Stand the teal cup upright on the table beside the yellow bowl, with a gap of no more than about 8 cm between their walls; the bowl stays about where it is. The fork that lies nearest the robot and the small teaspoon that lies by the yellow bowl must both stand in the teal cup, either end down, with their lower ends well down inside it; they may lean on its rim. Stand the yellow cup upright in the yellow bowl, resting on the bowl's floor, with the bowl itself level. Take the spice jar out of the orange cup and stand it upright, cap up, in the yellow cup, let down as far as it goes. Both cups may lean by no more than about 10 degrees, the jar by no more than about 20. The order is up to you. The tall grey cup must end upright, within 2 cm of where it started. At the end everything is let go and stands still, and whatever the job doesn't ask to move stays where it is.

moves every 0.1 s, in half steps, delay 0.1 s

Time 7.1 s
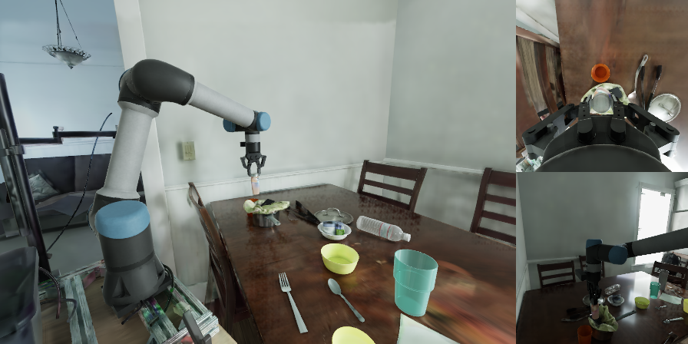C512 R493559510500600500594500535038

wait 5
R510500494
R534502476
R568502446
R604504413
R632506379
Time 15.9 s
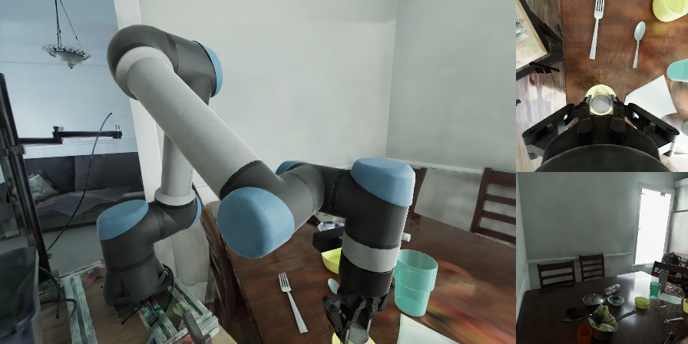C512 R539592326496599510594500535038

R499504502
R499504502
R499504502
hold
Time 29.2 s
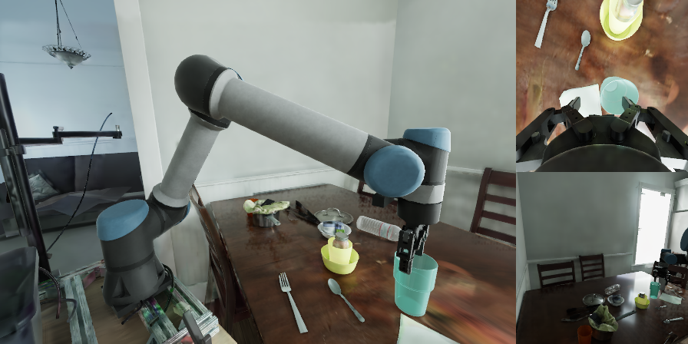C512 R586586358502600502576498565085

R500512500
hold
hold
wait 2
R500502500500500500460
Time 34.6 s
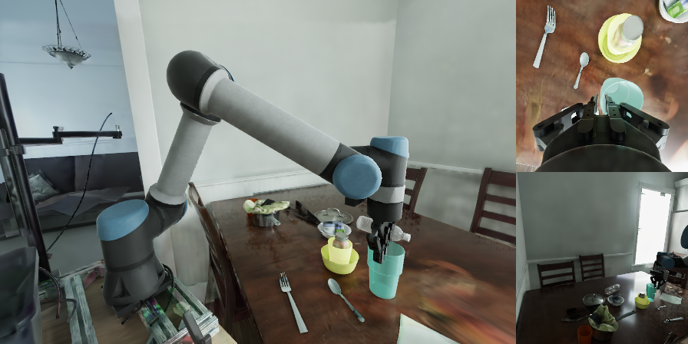C512 R577587372501600502576498565025

R500488500
R500478500
R492452494502502501500
R486430489505504503500
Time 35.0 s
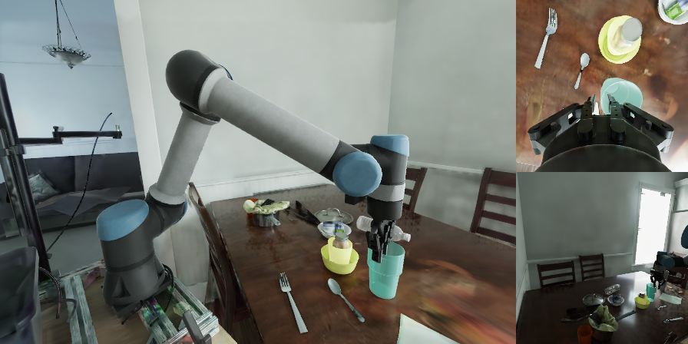C512 R576584372501600502576498564025

R469422476514508507500
R459428469520510510500
R463446471516508508500
R476460480511506505500
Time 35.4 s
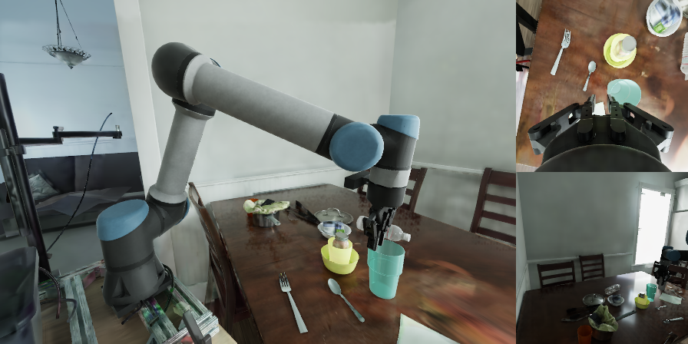C512 R569573367495599512580497560025

R492478489
R497486492
R502492496
R502492496
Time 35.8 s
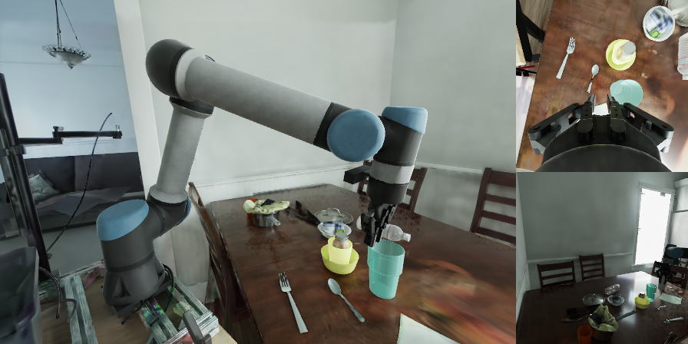C512 R568571366494599514581496559025

R501492498
R501492498
R501494498
hold
hold
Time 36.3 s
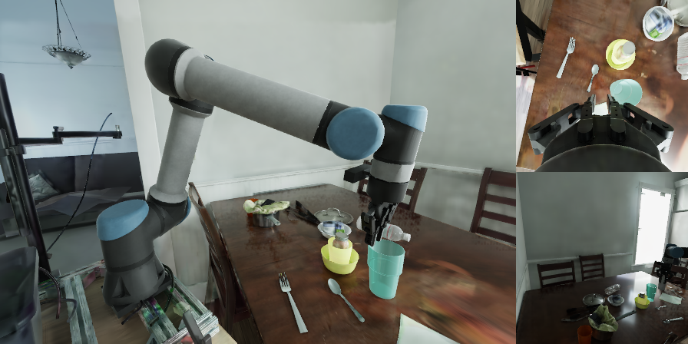C512 R568570366494599514581496559025

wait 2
R494528495510502507500
R478592485533512523500
R457658475562528541500
R446684469582542551500
R450662474580546545500
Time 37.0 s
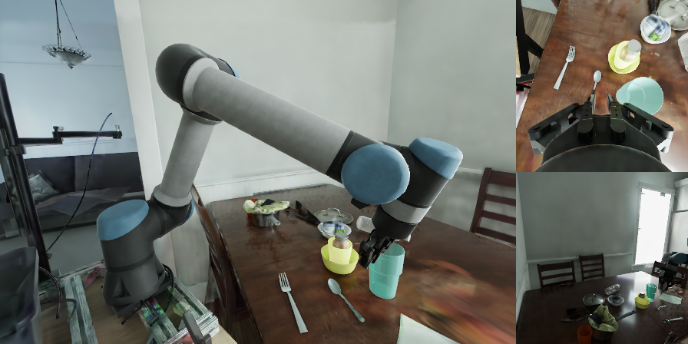C512 R562592362479586547589497545025

R468608480558536532500
R485552490526518515500
R496518498506504505500
R499506502
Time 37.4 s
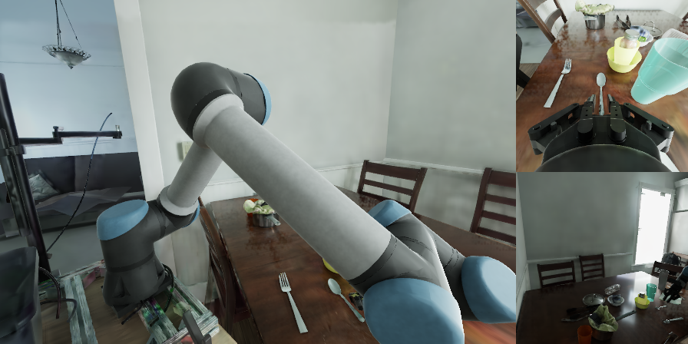C512 R558605360478568570595500530025

R498506504
R496506503
R497506501
R497504501
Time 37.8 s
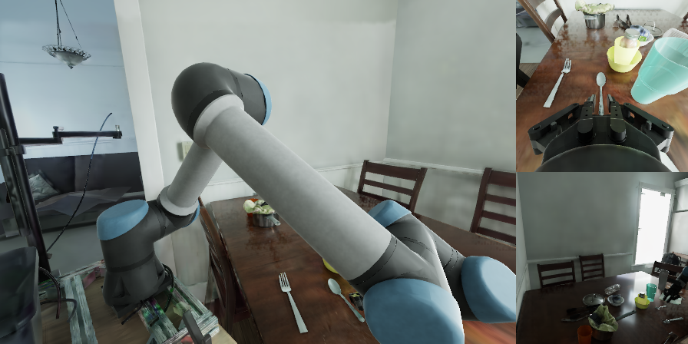C512 R558605360478568569595500530025

R499504502
hold
hold
hold
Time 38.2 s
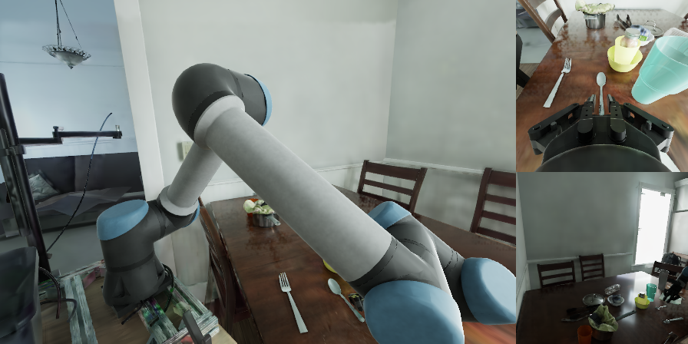C512 R558606360478568570595500530025

hold
R497518505
R494552517
R492564521
R495542515
R499512506
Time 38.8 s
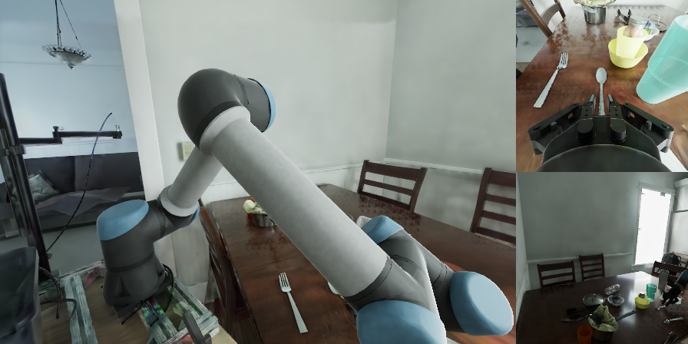C512 R557614362478568569595500530025

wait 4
R500502500
hold
R500502500
R500502500
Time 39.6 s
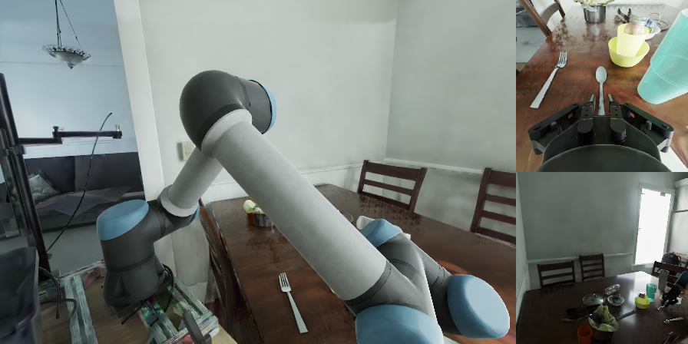C512 R557615363478568570595500530025

hold
R500504500
hold
hold
R500502500
R500504500
hold
hold
R500500500
hold
R500498500
hold
hold
R500498500
R498496499
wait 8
R500500500500500500475
R500500500500500500475
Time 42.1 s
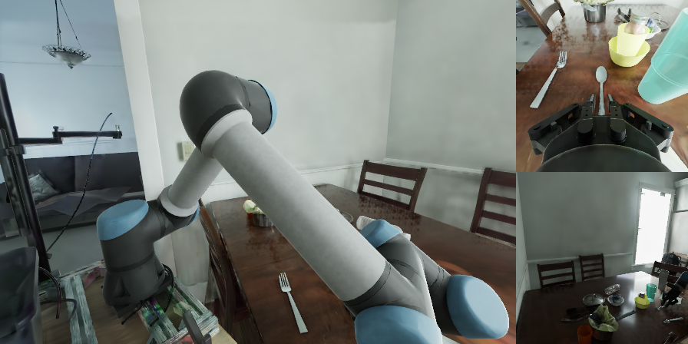C512 R557615363478568570595501530024

R500500500500500500475
R500500500500500500490
R500500500500500500491
R500500500500500500491
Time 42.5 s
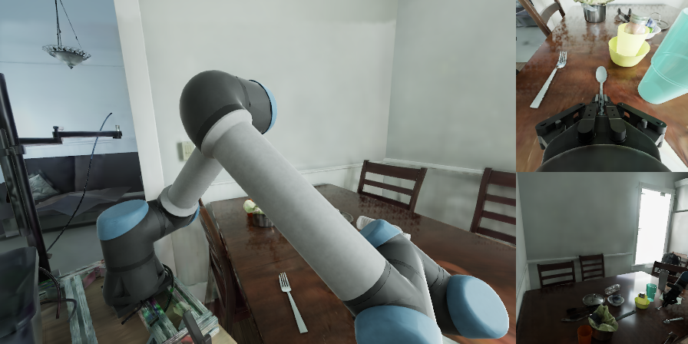C512 R557615363478568570595501530008

R500486500500500500491
R500474500
R501450498489500495491
R504434497476500490491
R504420497464500487491
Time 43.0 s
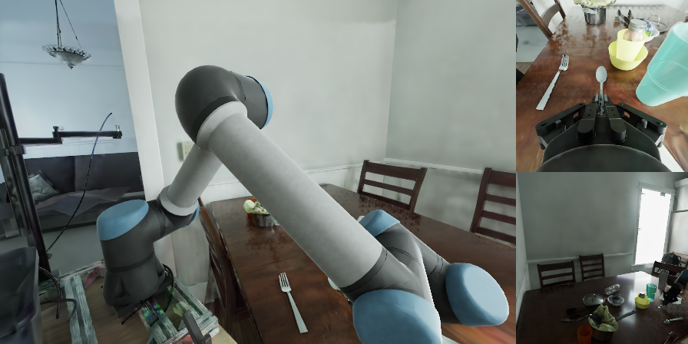C512 R557607362479573565595500530008

R504418497460500487491
R503418499458500486491
R503418499458500486491
R503418499458500486491
